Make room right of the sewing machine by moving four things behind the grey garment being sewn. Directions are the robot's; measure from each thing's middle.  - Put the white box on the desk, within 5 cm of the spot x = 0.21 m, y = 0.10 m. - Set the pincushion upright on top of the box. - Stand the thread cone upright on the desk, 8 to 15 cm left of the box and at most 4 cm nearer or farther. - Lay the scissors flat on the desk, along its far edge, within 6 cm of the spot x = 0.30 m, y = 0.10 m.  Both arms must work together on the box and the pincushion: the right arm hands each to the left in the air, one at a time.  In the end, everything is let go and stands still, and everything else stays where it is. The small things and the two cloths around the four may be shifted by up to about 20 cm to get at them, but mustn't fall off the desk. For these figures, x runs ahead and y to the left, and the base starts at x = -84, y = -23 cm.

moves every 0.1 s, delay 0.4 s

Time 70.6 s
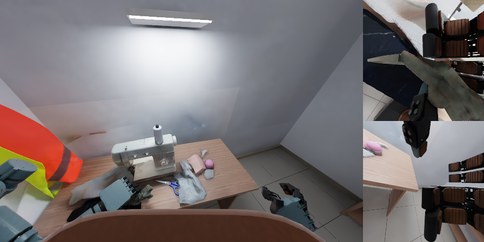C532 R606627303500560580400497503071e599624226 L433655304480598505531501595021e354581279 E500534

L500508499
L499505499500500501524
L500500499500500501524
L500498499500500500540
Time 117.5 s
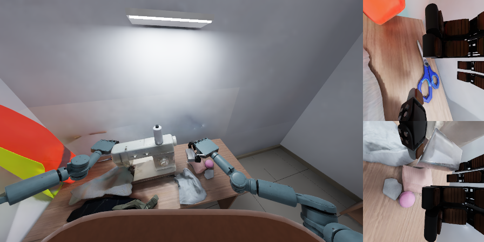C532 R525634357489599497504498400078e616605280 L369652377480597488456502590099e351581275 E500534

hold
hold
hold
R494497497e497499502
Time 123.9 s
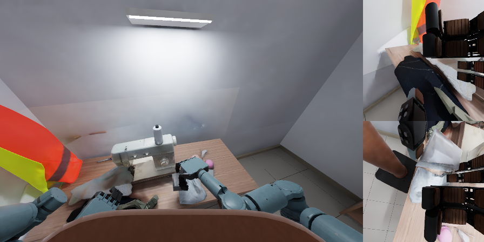C532 R503632316495592462504462408077e596599289 L409645290431572505491485598099e370606270 E500534

L541500526496495480500e522491523
L546496526495495478500e523488525
L551491525495495477500e526486525
L554486523494495476500e527484524
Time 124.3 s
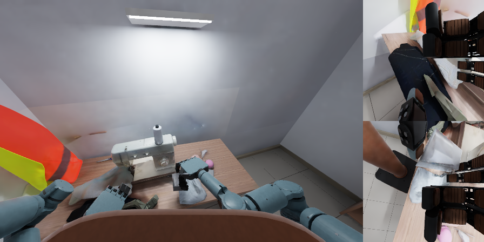C532 R503632316495592462504462408077e596599289 L420648297446584498484492598099e375605276 E500534

L554481519493496476500e526481523
L554476515493496476500e526479522
L552474511493497478500e525479519
L548473507493498480500e522480516
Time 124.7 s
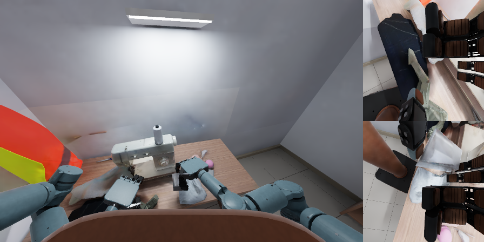C532 R503632316495592462504462408077e596599289 L440647306479597487475507597099e385599286 E500534

L541473503493498482500e519481513
L533477500494499486500e516484510
L525482500496500490500e512488507
L514489500498500494500e507493504
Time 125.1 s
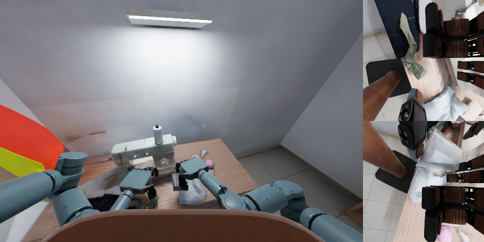C532 R503632316495592462504462408077e596599289 L463637312514596475476527593099e395591295 E500534

L505496500e503498501
hold
hold
hold
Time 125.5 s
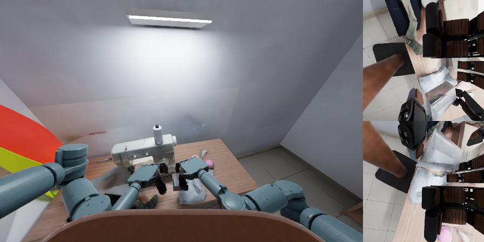C532 R503632316495592462504462408077e596599289 L476629312532589468481539590099e401585298 E500534

hold
L505503500500499500500
L509506501
L509506500499499500500
L508505500499498500506e505512493
L508505501500498499506e505513492
L508506500
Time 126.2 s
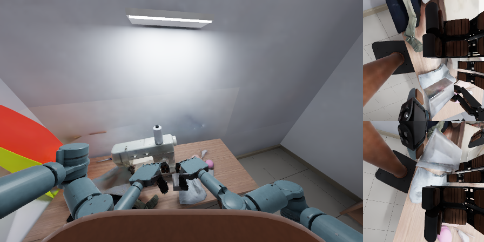C532 R503632316495592462504462408077e596599289 L478629312534589469481539590099e403585298 E500534

L505504500
L505503500
L506503500
L506503500499499500500
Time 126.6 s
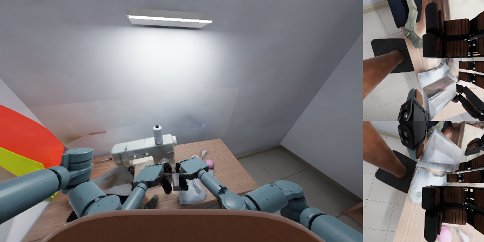C532 R503632316495592462504462408077e596599289 L481631313535588469479540589103e406589296 E500534

L505502500
L504501500
L504501501e501506496
L504501501e502506496
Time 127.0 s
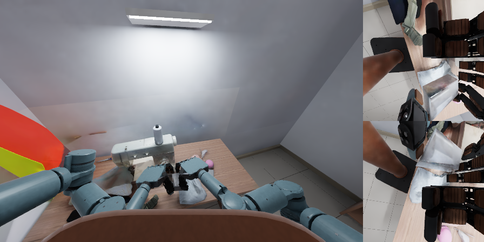C532 R503632316495592462504462408077e596599289 L484632313535588469479540589103e408590296 E500534

L503501500
L503501500
L503501500
L503501500
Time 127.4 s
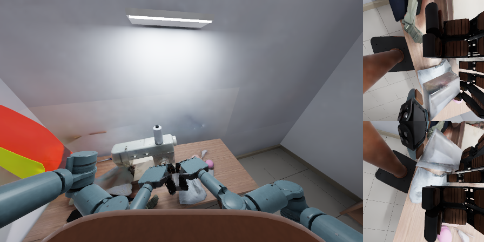C532 R503632316495592462504462408077e596599289 L485633313535588469478540589103e409592295 E500534

L502500500
L502500500
L503501500
L503501500
